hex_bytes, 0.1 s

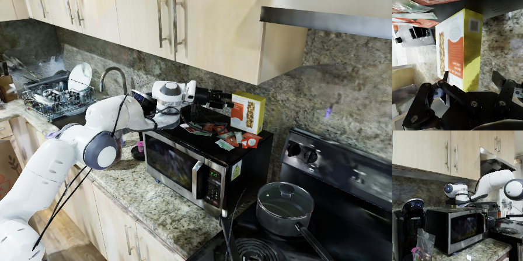R 161 517 1203, 99 14 -4, 4 -1 100, 88. Camera 925, 0 48 88, 100 0 0

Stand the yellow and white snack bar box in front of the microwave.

7F37D584F800800800001
